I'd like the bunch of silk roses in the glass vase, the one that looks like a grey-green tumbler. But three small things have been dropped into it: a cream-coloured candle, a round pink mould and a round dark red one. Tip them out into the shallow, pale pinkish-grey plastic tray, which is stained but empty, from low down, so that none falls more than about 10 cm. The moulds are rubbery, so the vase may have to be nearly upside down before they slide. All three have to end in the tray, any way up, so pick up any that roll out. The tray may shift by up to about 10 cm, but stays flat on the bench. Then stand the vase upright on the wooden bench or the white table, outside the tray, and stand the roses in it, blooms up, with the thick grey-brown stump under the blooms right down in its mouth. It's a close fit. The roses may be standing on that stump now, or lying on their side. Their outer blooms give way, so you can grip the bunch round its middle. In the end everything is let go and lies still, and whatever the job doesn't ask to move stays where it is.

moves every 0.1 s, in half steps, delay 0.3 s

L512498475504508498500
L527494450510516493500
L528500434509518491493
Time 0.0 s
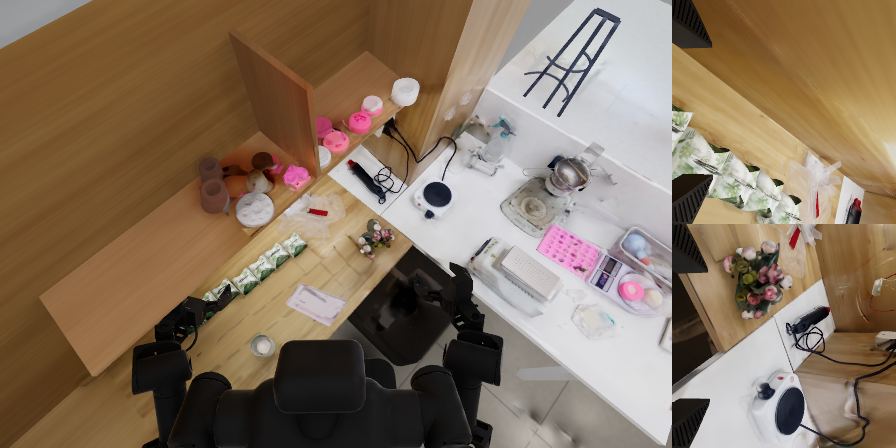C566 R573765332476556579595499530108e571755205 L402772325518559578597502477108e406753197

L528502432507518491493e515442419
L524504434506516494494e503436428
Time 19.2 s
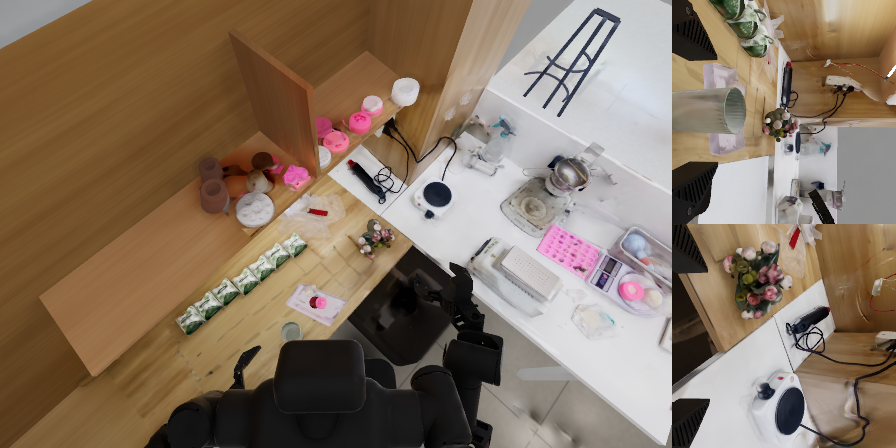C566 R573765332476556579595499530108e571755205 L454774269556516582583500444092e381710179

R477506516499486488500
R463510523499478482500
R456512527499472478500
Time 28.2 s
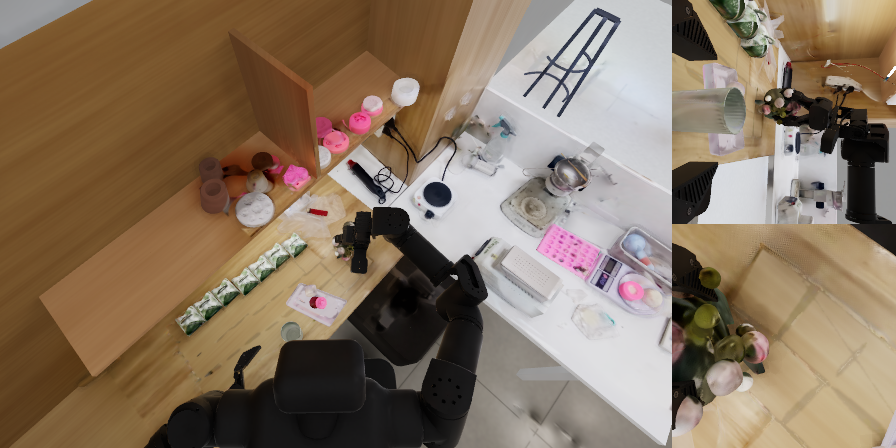C566 R510791360491598519401490506064e577722295 L454774269556516582583500444092e381710178

R458446439471512518490
R460450435469512518490e518482501
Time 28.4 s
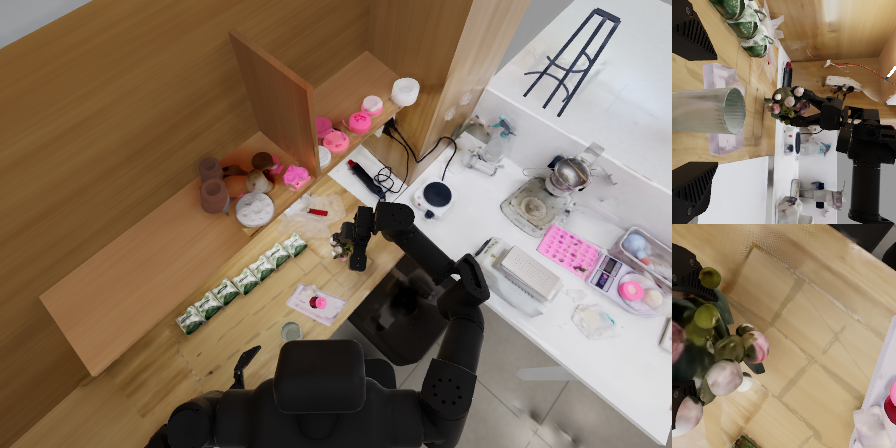C566 R508784356487598512402486510064e578721295 L454774269556516582583500444092e381710178

R458450435469512520490e524476500
R468454444473510516490
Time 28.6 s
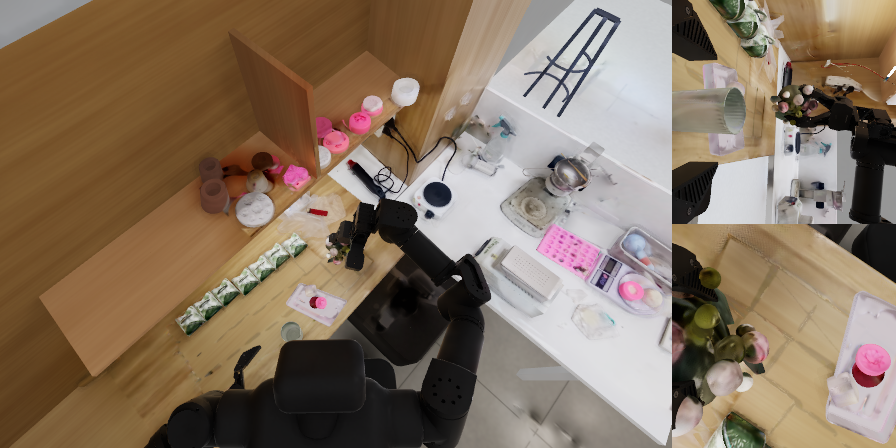C566 R503779350481598503403481517064e578721295 L454774269556516582583500444092e381710178

R468458448475510516490
R473466458481508511490
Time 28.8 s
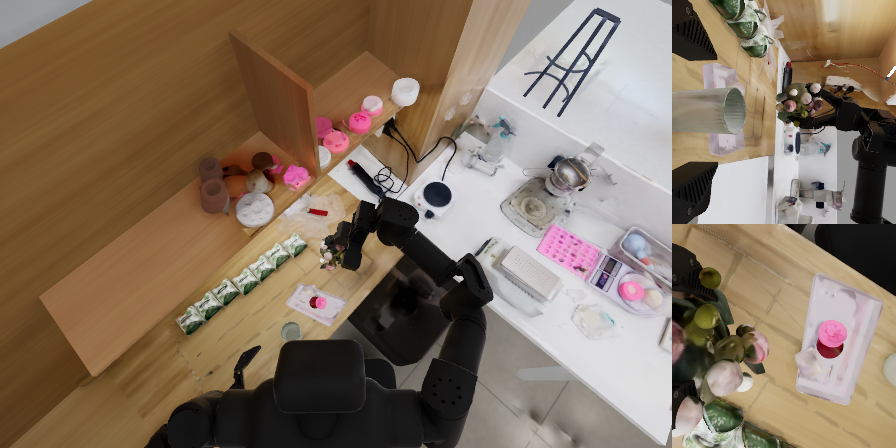C566 R498774342474596492406476524064e580720294 L454774269556516582583500444092e381710178

R475468456481508511490e520484497
R468466448475512516490e524482496
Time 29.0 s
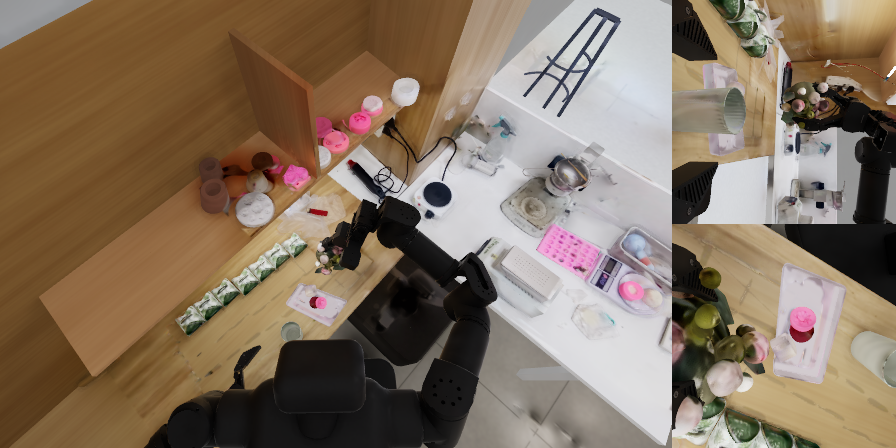C566 R495770337468593484408473530064e581719294 L454774269556516582583500444092e381710178

R482474465483508509490
R477478461481510509490
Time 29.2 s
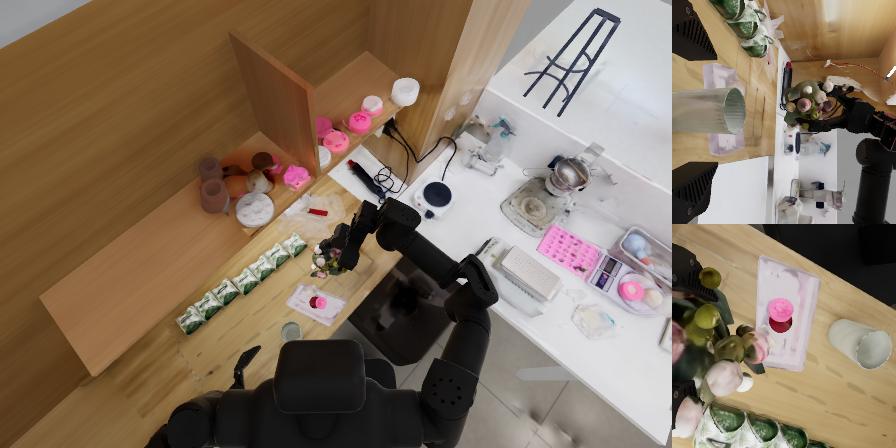C566 R492767332463590478411472536064e582719293 L454774269556516582583500444092e381710178

R466474448473514514490
R464476438469516516490
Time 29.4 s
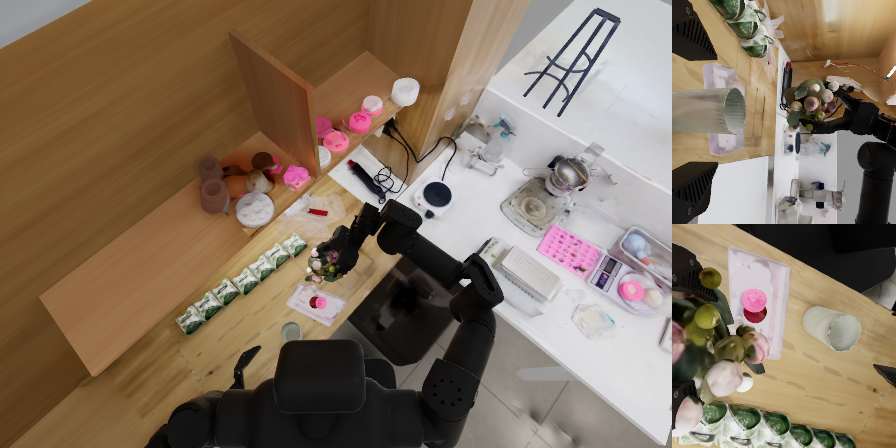C566 R489764327458586472414471542064e585718293 L454774269556516582583500444092e381710178

R466478440469518516490
R466480440469516514490
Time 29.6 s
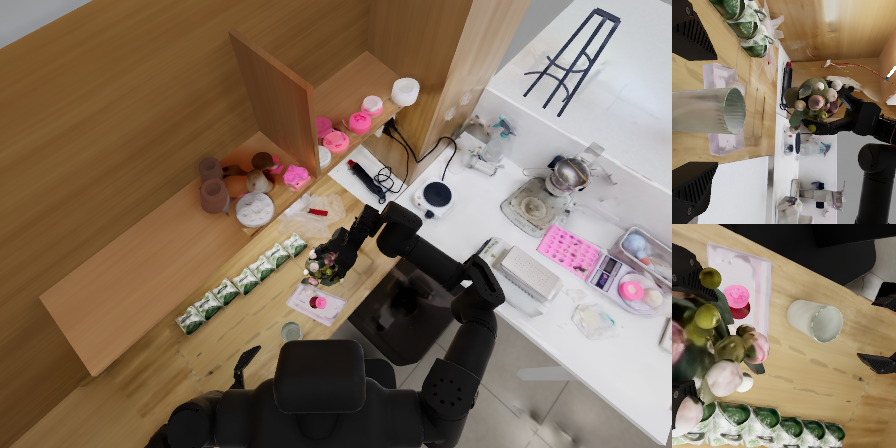C566 R486762323453582467417472548064e586719292 L454774269556516582583500444092e381710178

R466478440469516514490
R464478440469518516490
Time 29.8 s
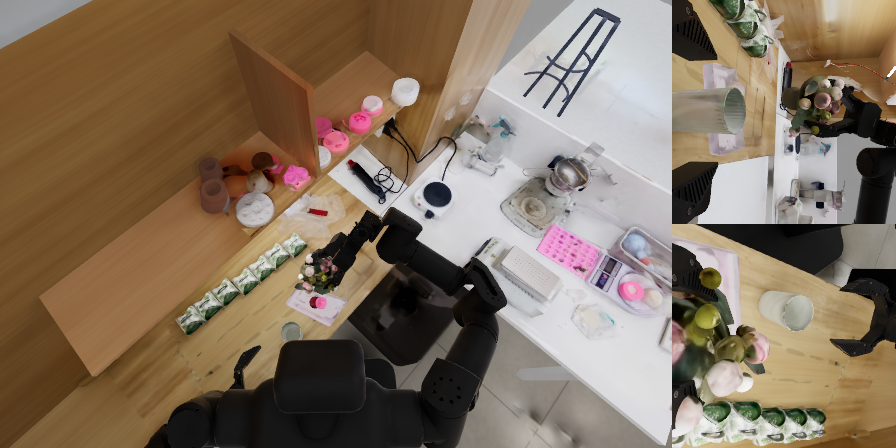C566 R482759317446575461422473557064e587721290 L454774269556516582583500444092e381710178

R468478440469518516490
R468480440467516514490
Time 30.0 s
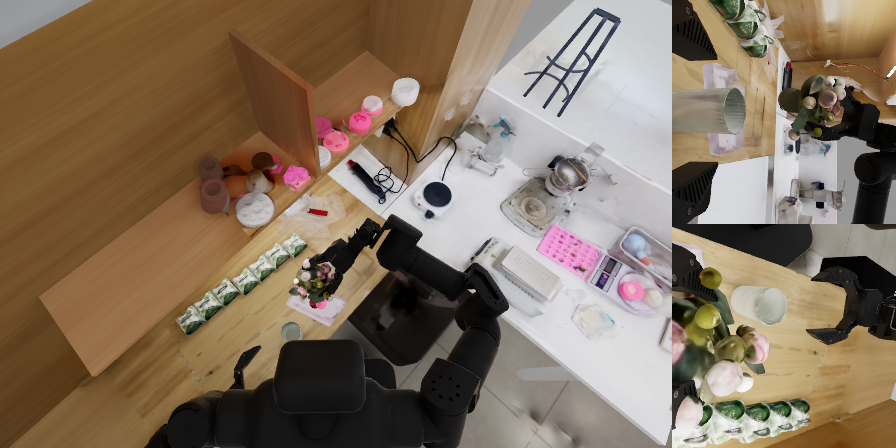C566 R478758311440567457427476564064e589723287 L454774269556516582583500444092e381710178

R466480440469516514490
R466486438471514514490
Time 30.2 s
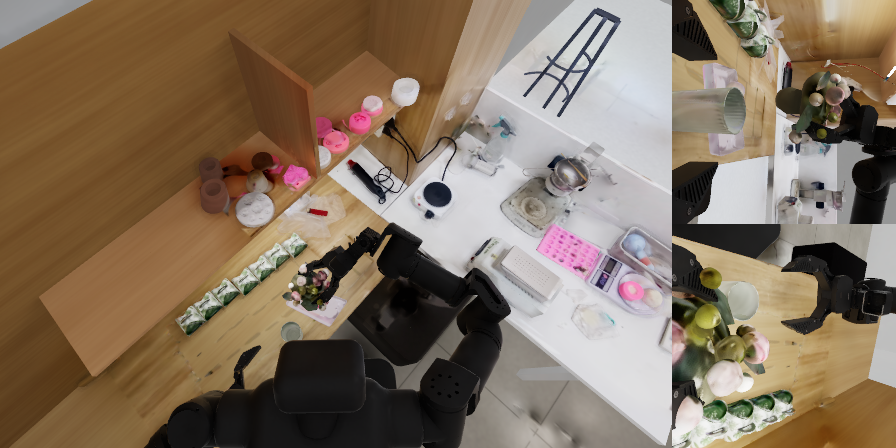C566 R474756305433558454433480572064e590725284 L454774269556516582583500444092e381710178

R468492440475512514490
R481498461484508507490
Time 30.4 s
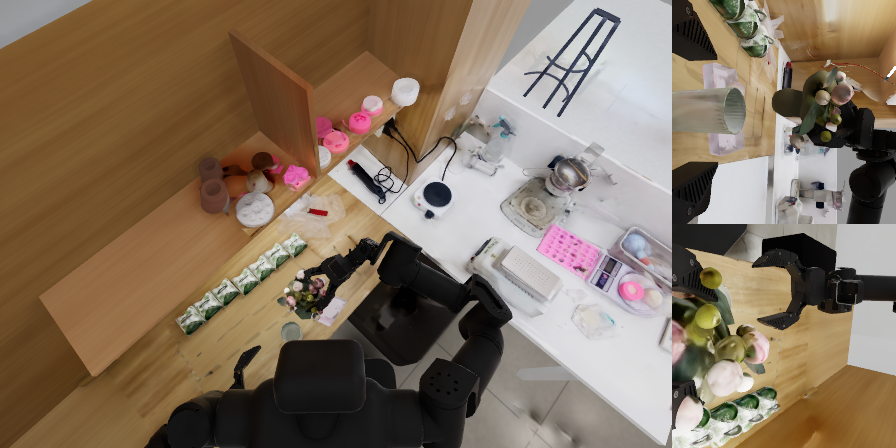C566 R470754299427549452439486578064e592728281 L454774269556516582583500444092e381710178

R486500467488504505490
R482500469490504507490
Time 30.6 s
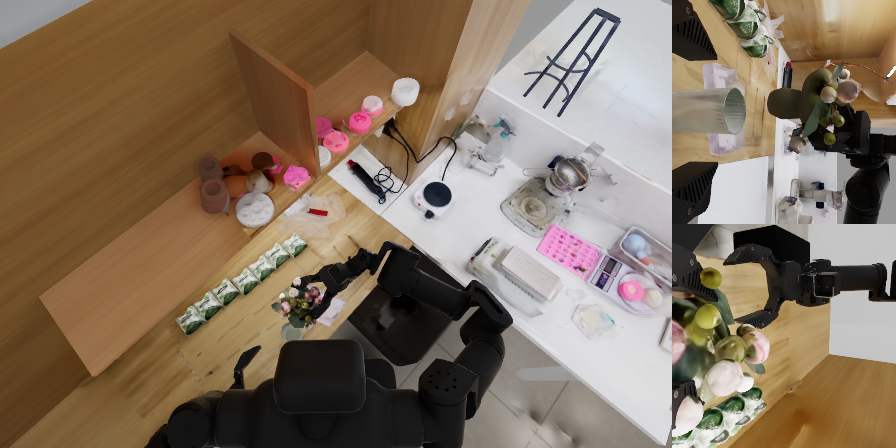C566 R467753294422541452444491583064e593730278 L454774269556516582583500444092e381710178

R482504465490504507490
R484500469490502505490
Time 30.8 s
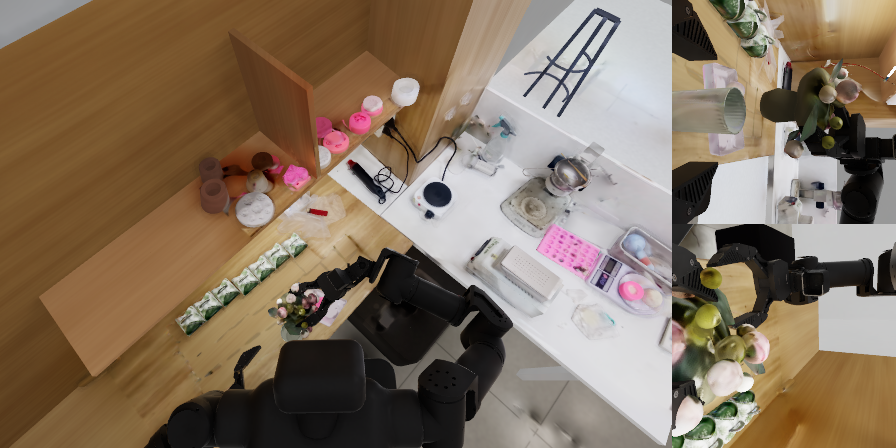C566 R465753290420537452447494585064e593732275 L454774269556516582583500444092e381710178

R491496479494500504490
R493496484496500504490
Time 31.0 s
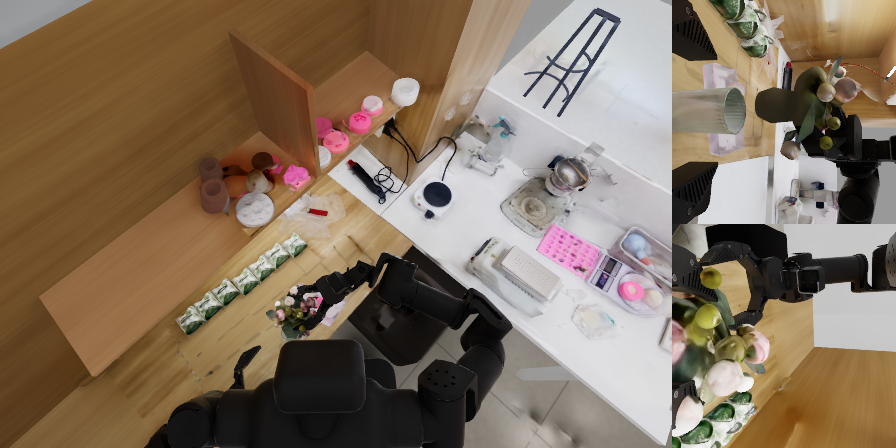C566 R463754288418534453449496586064e593734274 L454774269556516582583500444092e381710178

R491496485496502502490
R491496485
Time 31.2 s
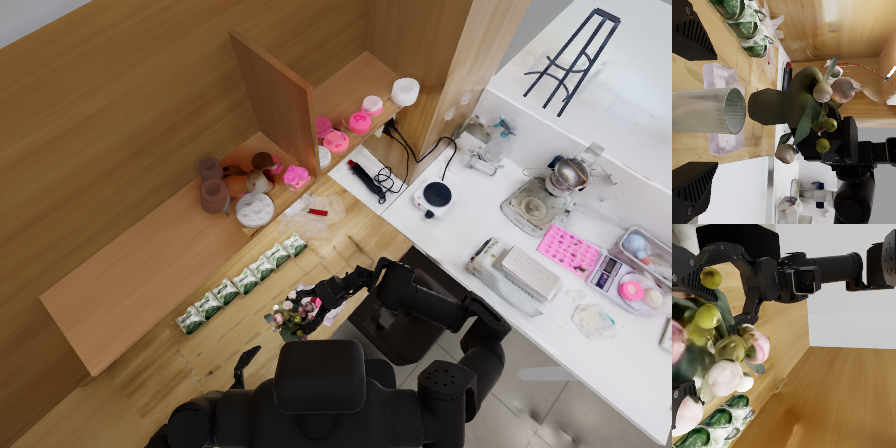C566 R462755285418532453450498586064e593735272 L454774269556516582583500444092e381710178

R493496484496500504490
R493498484
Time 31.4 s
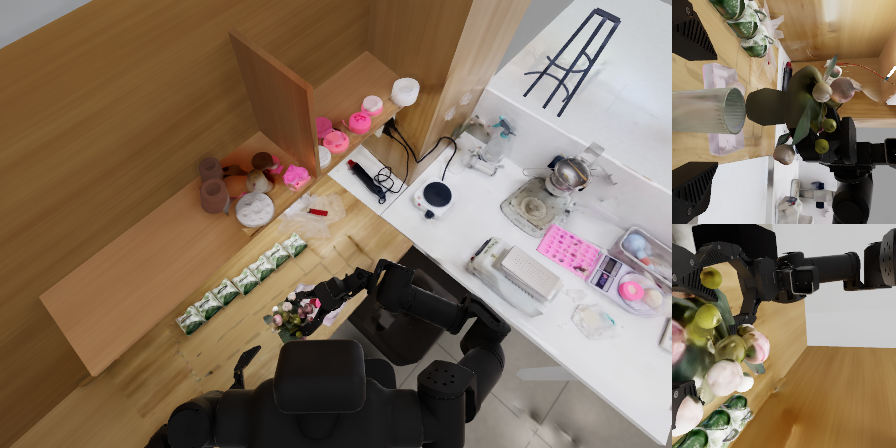C566 R461755284417530453451499587064e593735272 L454774269556516582583500444092e381710178

R491498485496500502490
R491496487
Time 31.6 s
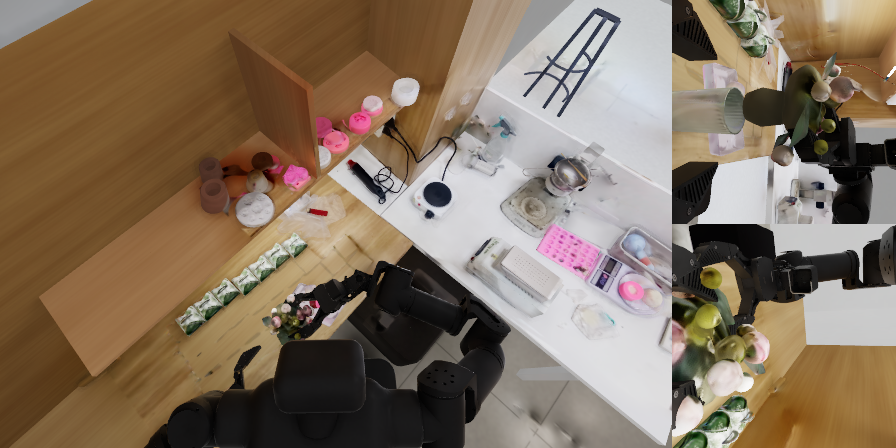C566 R461755283417530454451499587064e593736271 L454774269556516582583500444092e381710178

R495494490
R498494494
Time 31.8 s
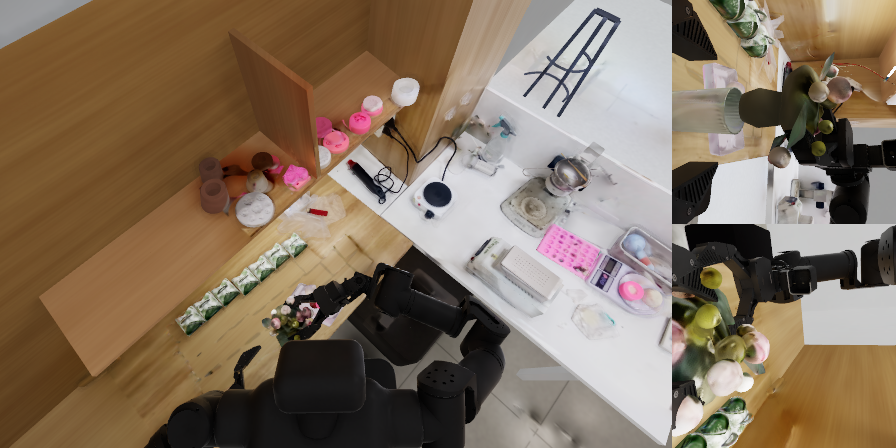C566 R460756282416529454452500588064e593737271 L454774269556516582583500444092e381710178

R498492496e498506494
R498492496
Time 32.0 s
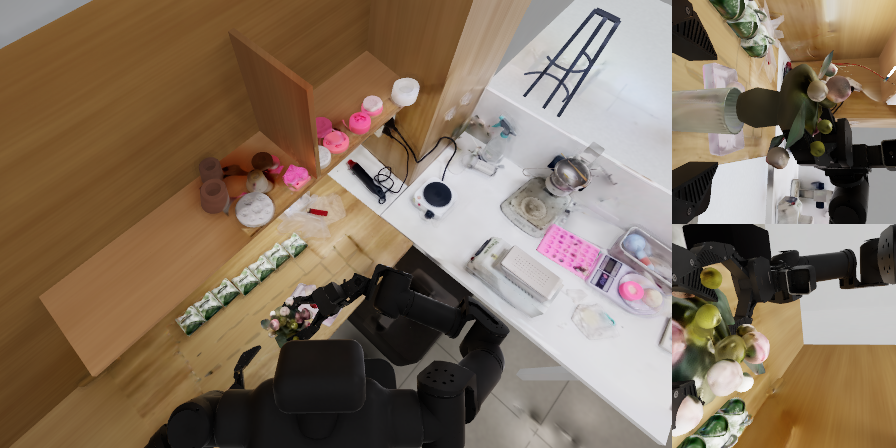C566 R459756281416528454452500588064e593737270 L454774269556516582583500444092e381710178

R498490496
R500494498
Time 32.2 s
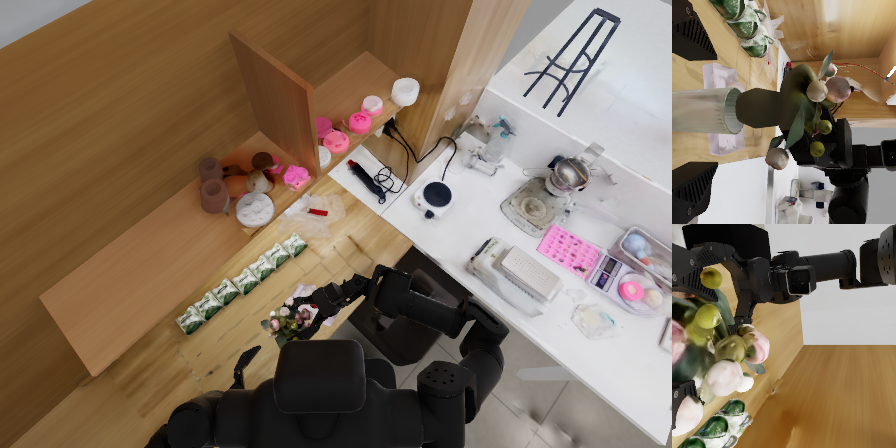C566 R459756281416528454452501588064e593737270 L454774269556516582583500444092e381710178

hold
hold
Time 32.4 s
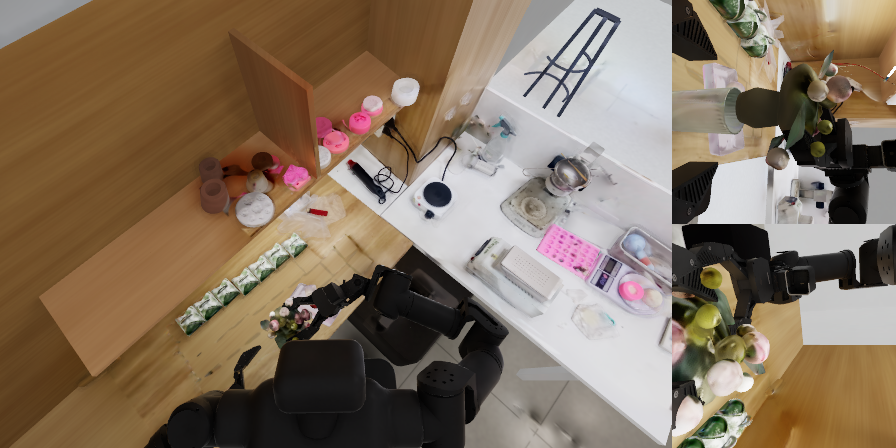C566 R459756281416528453452501588064e593738270 L454774269556516582583500444092e381710178

hold
hold
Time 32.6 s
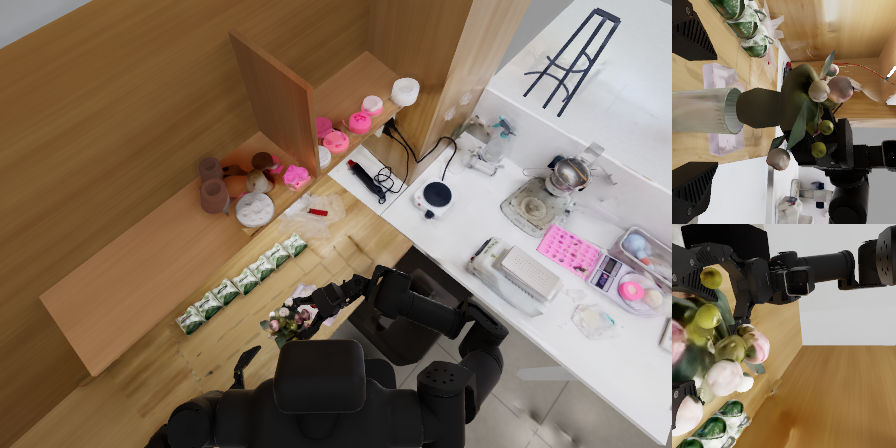C566 R459756280416528453451501587064e593738270 L454774269556516582583500444092e381710178

hold
hold
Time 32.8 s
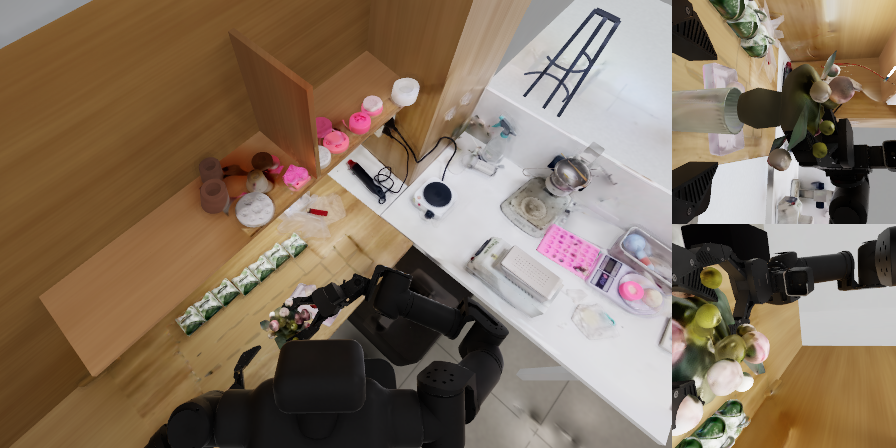C566 R459755281416528453451500587064e593738270 L454774269556516582583500444092e381710178

R504508500500500502490
R506516502
R506530502
R504538500
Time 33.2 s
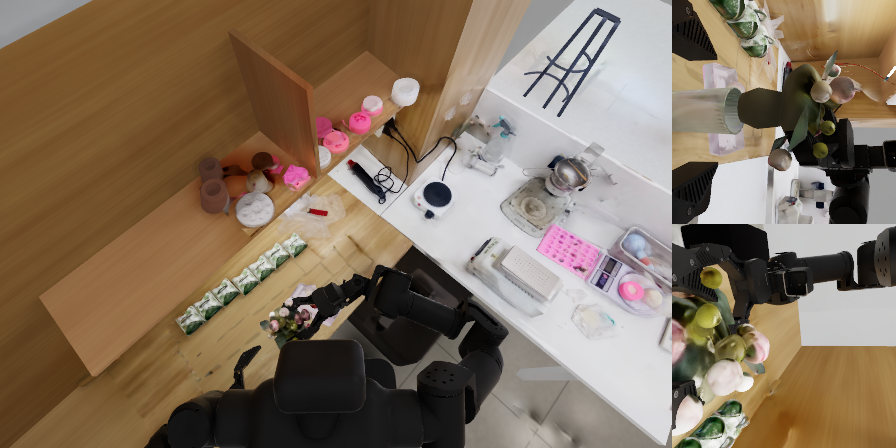C566 R459755280416527453451500587064e593738269 L454774269556516582583500444092e381710178

R504542500
R502542500
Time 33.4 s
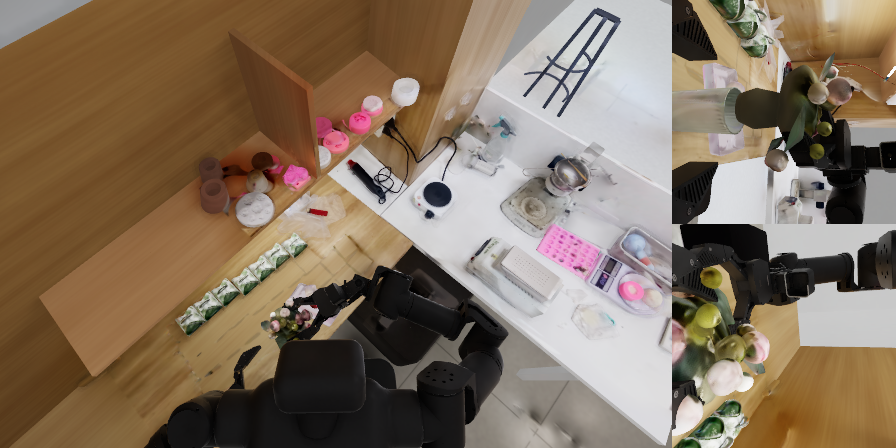C566 R460757281416527453451499587064e593738269 L454774269556516582583500444092e381710178

R500526498
R500522498
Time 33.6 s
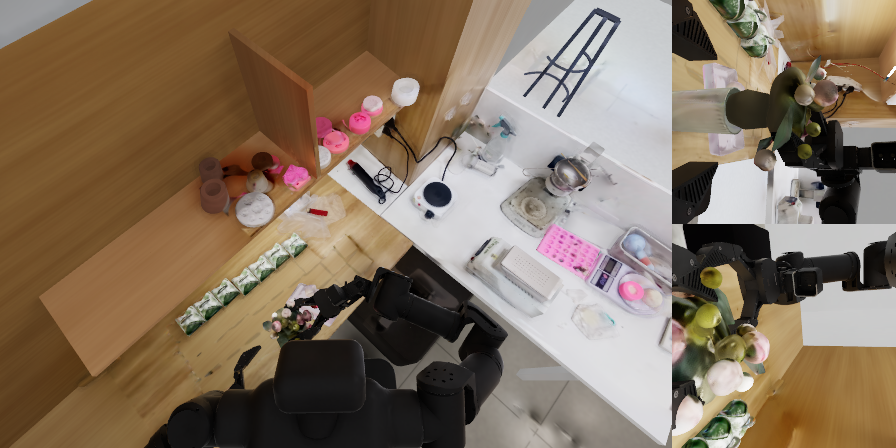C566 R460761281416527453451499587064e592739268 L454774269556516582583500444092e381710178

R500524500
R500528500
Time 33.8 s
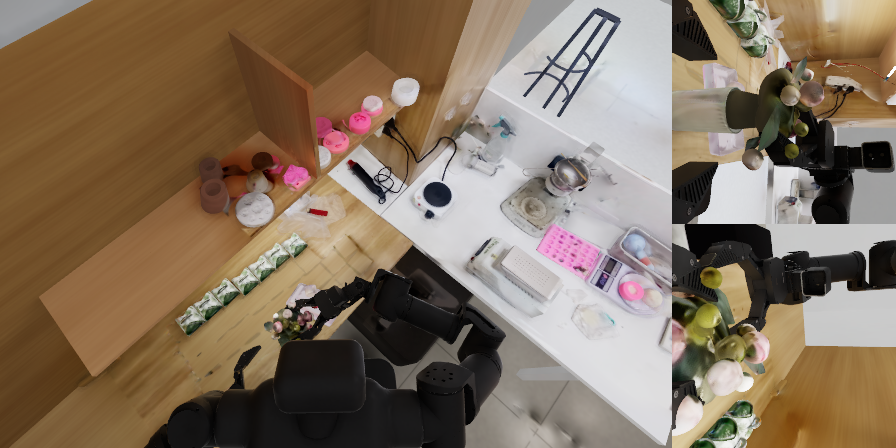C566 R460764281416527453451499587064e592740267 L454774269556516582583500444092e381710178

R500518498
R500514498
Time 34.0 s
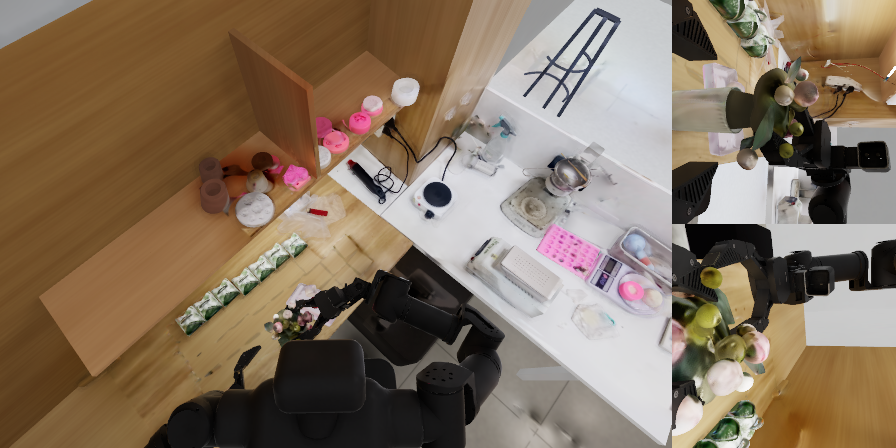C566 R460766281416527453451499587064e591741267 L454774269556516582583500444092e381710178

R500514500
R500516498
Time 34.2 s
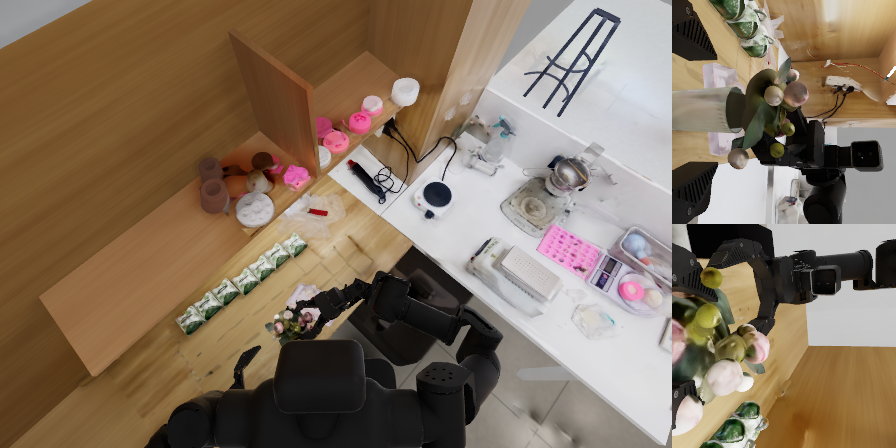C566 R460768281416527453451500587064e591741266 L454774269556516582583500444092e381710178

R500516498e495510488
R502516500e495510488
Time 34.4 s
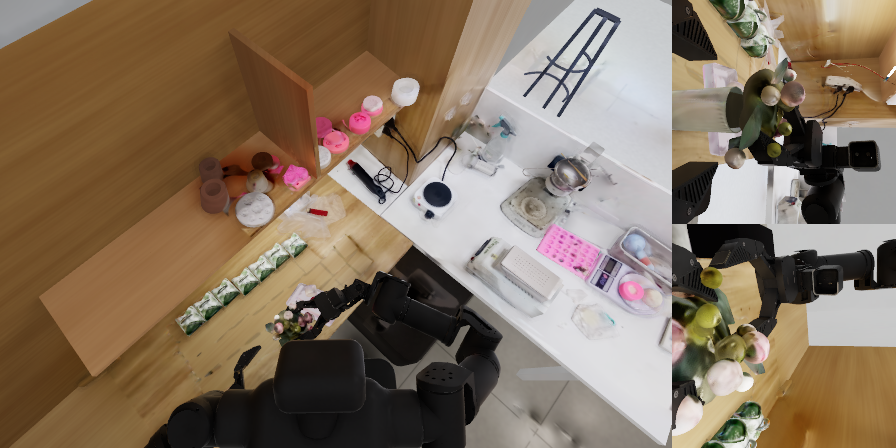C566 R460769281416527453451499587064e591742266 L454774269556516582583500444092e381710178

R500510502
R502508502
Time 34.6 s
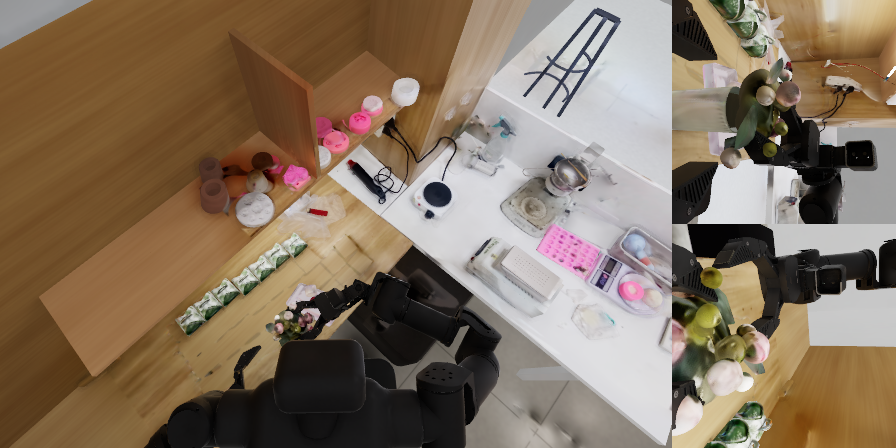C566 R460771281416527453451499587064e590742265 L454774269556516582583500444092e381710178

R502508502
R502508502
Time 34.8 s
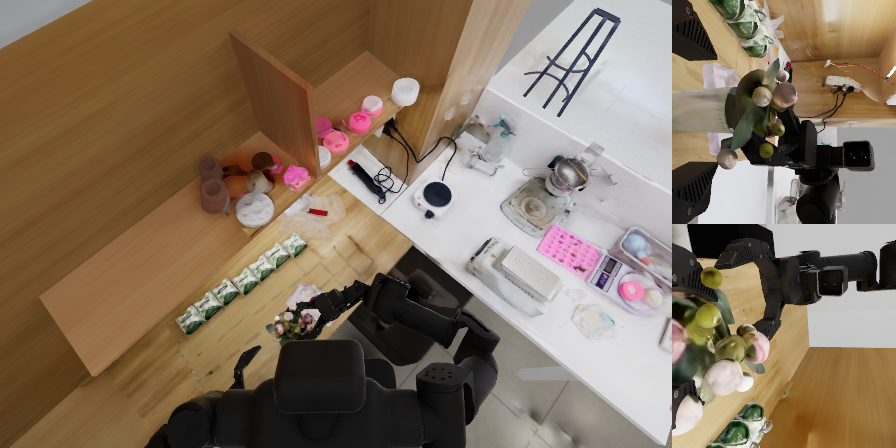C566 R460771280416526453451499587064e590743265 L454774269556516582583500444092e381710178

R502508502
R502508502
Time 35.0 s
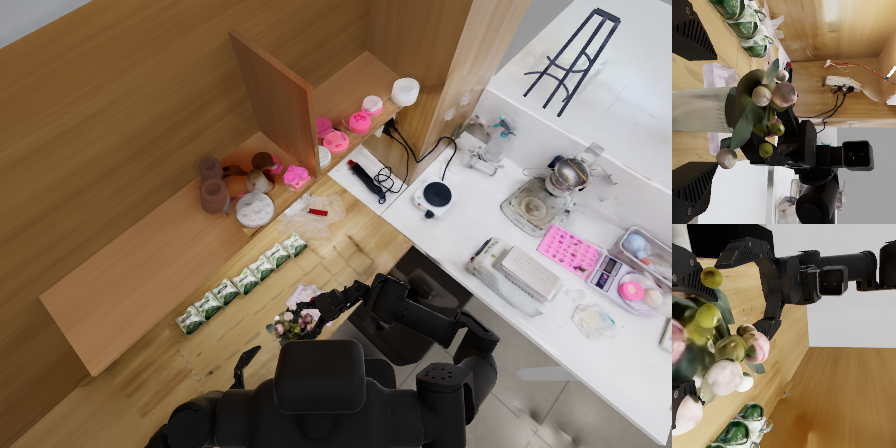C566 R460772280416526453451499587064e590743264 L454774269556516582583500444092e381710178

R502506500
R502506500
R502504500
R500504500
R500504502
hold
R500504500498502500540
R500502500498502500540
R502500500498500500540
R500494500500500502524
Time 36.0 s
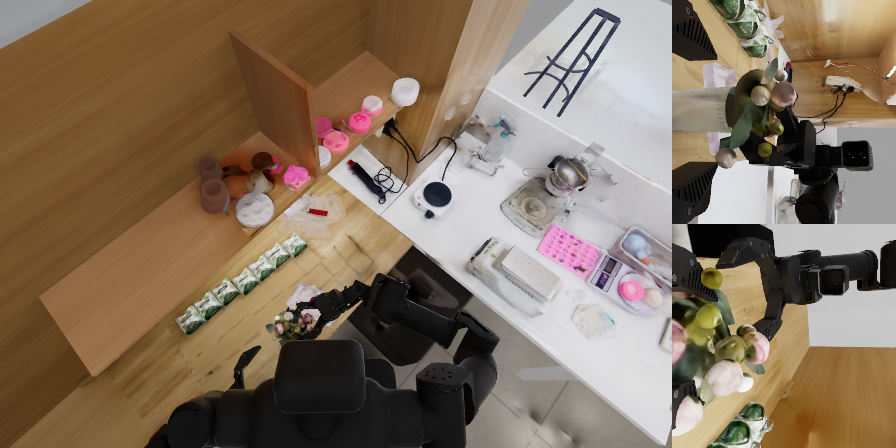C566 R460772280416526453451499587065e590744264 L454774269556516582583500444092e381710178

R500494500500500502510
R500496500
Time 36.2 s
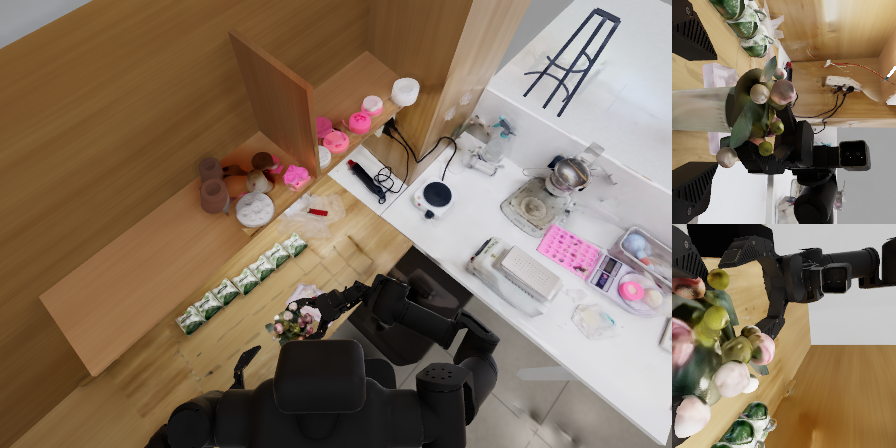C566 R460773280416527453452501588091e590744264 L454774269556516582583500444092e381710178

hold
hold
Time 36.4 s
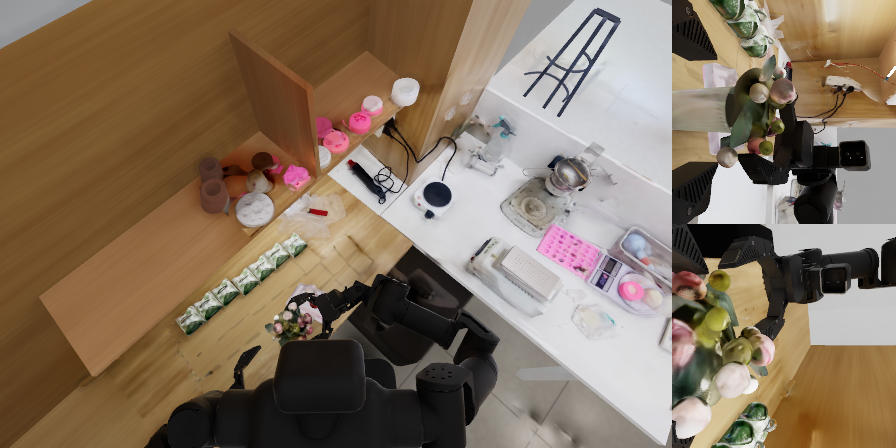C566 R460773280416526453452500588107e590744264 L454774269556516582583500444092e381710178

hold
R525480514
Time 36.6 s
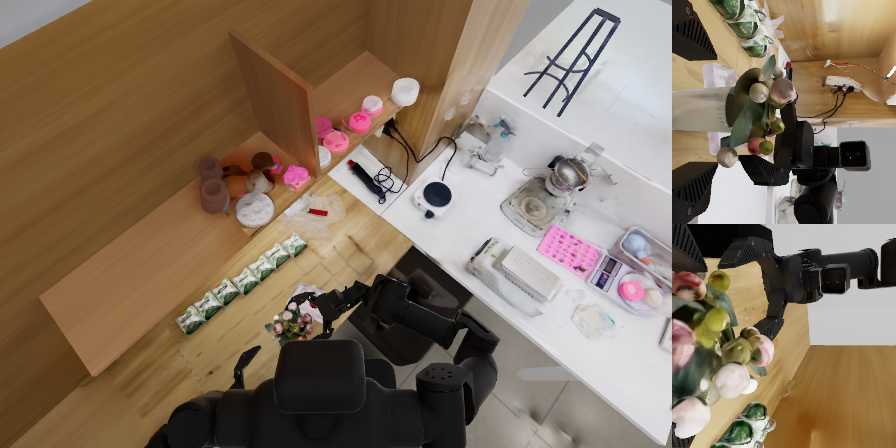C566 R460773280416526453452500588108e590743264 L454774269556516582583500444092e381710178

R550462529
R571450543
R579444549
R575448547
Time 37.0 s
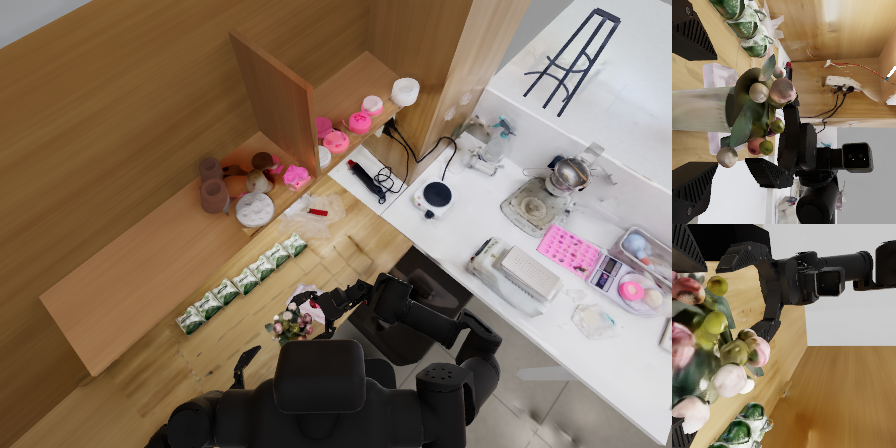C566 R463770282415525453452501587108e592742264 L454774269556516582583500444092e381710178

R567454542
R536474522
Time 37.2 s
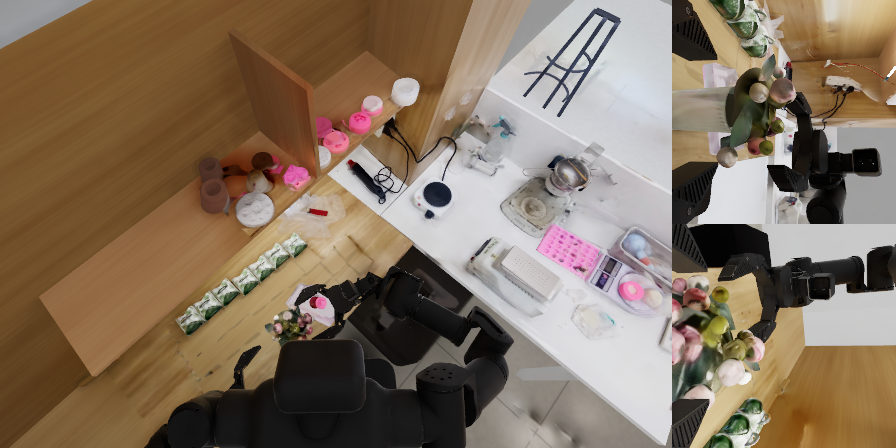C566 R471764286416525453452501587108e597738264 L454774269556516582583500444092e381710178

R511492509e502502496
Re496510496
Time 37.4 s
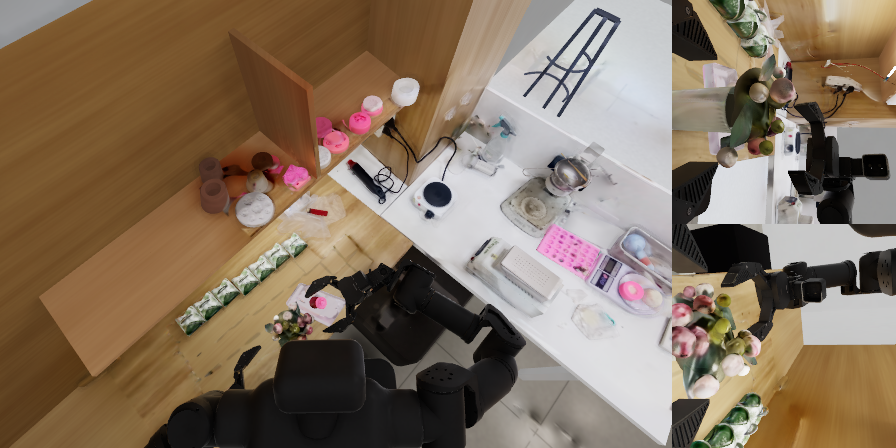C566 R479759290415525453452501588108e601733264 L454774269556516582583500444092e381710178

hold
hold
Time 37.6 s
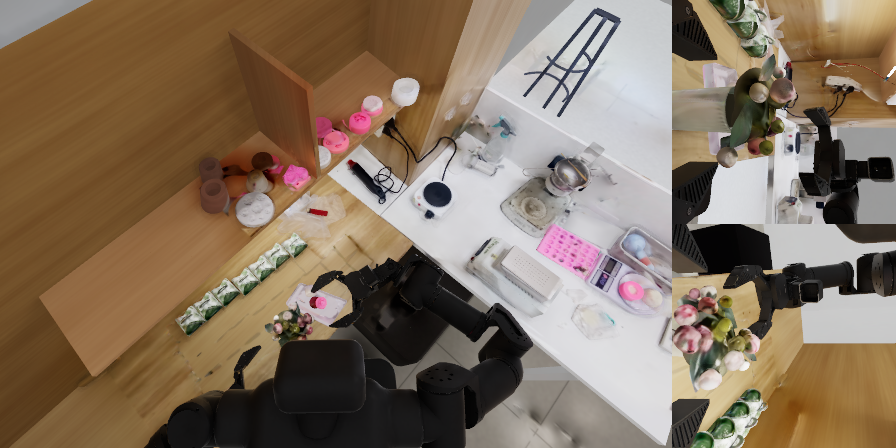C566 R482757293415526454452500588108e603731264 L454774269556516582583500444092e381710178

R498502496
hold
